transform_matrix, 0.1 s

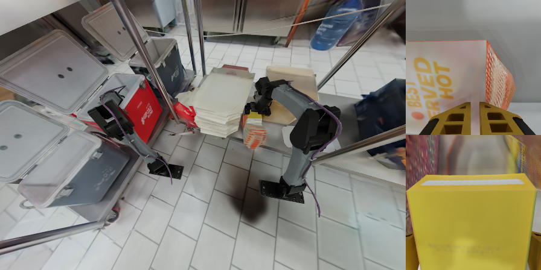R 416 -173 107, 14 8 -99, 7 -99 -7, 88. L 267 610 89, 0 2 -100, 100 -3 0, 3. Camera -84 9 716, 45 17 -88, 18 -98 -10
right matrix: 0.987 0.068 0.144 0.416 0.057 -0.995 0.083 -0.173 0.149 -0.073 -0.986 0.107; gripper: 0.088
left matrix: 0.030 1.000 -0.002 0.267 0.999 -0.030 0.022 0.610 0.022 -0.003 -1.000 0.089; gripper: 0.003

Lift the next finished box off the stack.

right matrix: 0.984 0.070 0.162 0.414 0.059 -0.995 0.075 -0.182 0.166 -0.065 -0.984 0.146; gripper: 0.086
left matrix: 0.030 1.000 -0.002 0.267 0.999 -0.030 0.023 0.610 0.022 -0.002 -1.000 0.089
